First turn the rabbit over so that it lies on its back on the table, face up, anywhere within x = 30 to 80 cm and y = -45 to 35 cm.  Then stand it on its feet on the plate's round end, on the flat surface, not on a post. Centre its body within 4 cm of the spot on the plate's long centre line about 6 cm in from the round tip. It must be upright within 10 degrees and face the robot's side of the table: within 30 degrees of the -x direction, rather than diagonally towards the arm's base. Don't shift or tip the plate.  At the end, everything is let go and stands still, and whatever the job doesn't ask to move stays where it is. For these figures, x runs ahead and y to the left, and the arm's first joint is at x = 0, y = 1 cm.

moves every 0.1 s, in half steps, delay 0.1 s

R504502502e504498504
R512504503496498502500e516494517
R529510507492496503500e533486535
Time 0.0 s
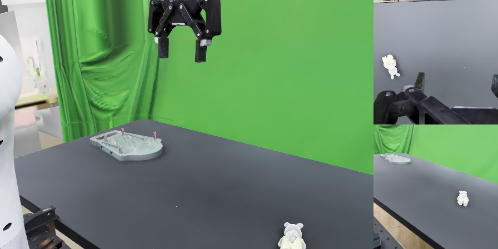C518 R499519393496600496425499566084e422432309

R549520513488494505500e556478559
R574530519483490508500e583474587
R601542523477486510500e609472614
R621558525473484513500e633478636
R635576525469482515500e653490652
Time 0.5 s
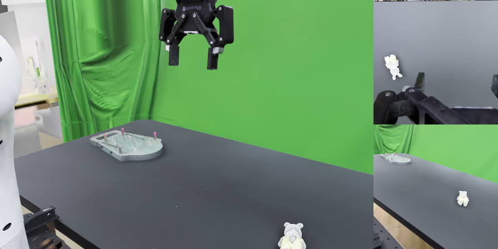C518 R506523394493599490423501564084e430430317

R643594523466482519500e668508663
R648614516464480520500e677530668
R649630508462480522500e681554668
R645644500460480524500e678578664
R638654491460480524500e673600652
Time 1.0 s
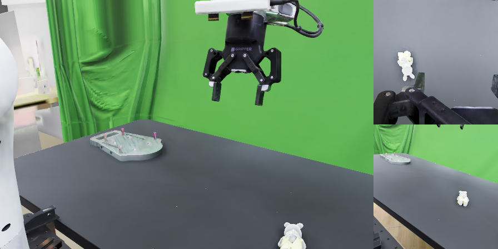C518 R527542396486595471417504555084e455432341

R631660482462478524500e662618639
R620662475464478523500e648632623
R605656468466480521500e633638606
R591646463470482521500e613638588
R579630462472484519500e595632571
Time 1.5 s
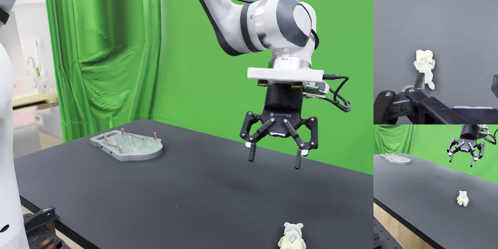C518 R547576390478583449410503543084e481451364

R565608466477484516500e576618555
R556582473481486512500e558598541
R542550482487490507500e539570526
R533520491490494505500e524544516
R526500498494496503500
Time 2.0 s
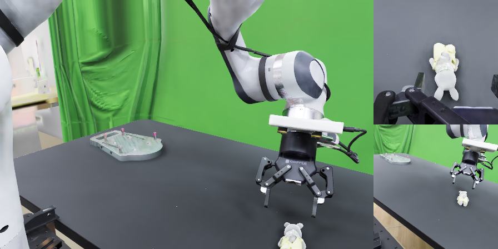C518 R552593385475576440408500538084e492466372

R522490500496496502500
R520488498
R518490496
R516492495
R514494497
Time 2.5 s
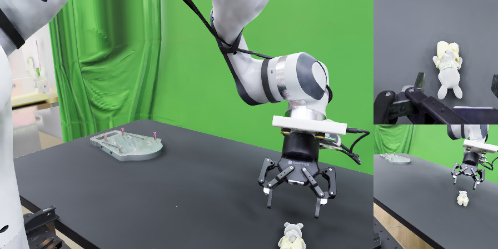C518 R554592385475575438407500537084e493468372

R510498497
R506502499
hold
hold
hold
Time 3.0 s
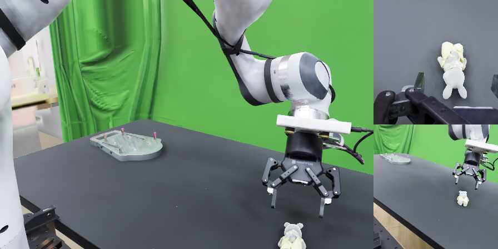C518 R556592384475574438407499536084e493469373

hold
hold
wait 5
R495514494500500500480
R493526491500500500480
R493536487500500500483
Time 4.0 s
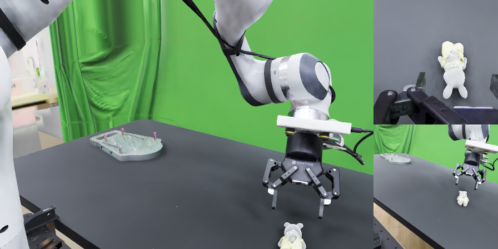C518 R556593384475574437407499536073e494470373

R493542485500500498492
R495544486
R497540488
R499534490
R499532490
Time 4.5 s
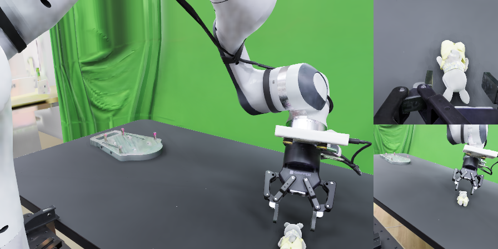C518 R554598382475573436407498536064e495472373

R499530490
R499530490
R499524492
R499520494
R502514496
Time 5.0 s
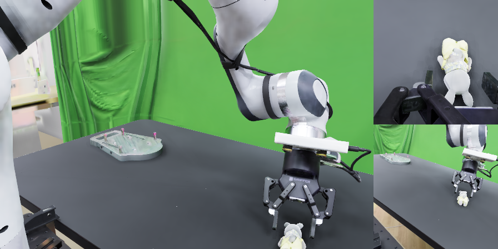C518 R554601381474573436407498536064e495473374

R502512498504502496500
R502512498504502496500
R500510496
R498506496
hold
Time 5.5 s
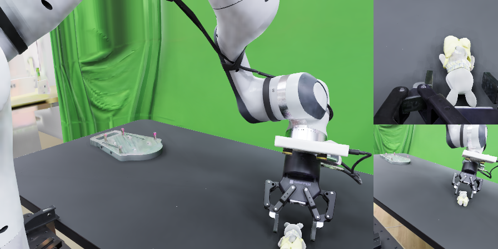C518 R554603381475574438407499536064e495473373

hold
R498496502
R500494502
R498494502
R498494502
R498496502
R498496500
hold
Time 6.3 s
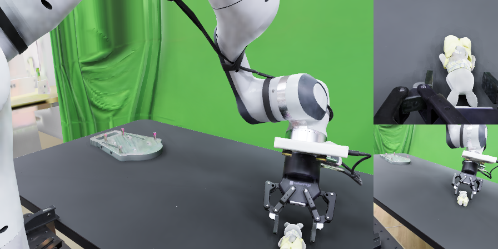C518 R554603381475574438407500536064e495473373

hold
hold
hold
R498500502500500500460
R500500502500500500460
R500500502500500500460
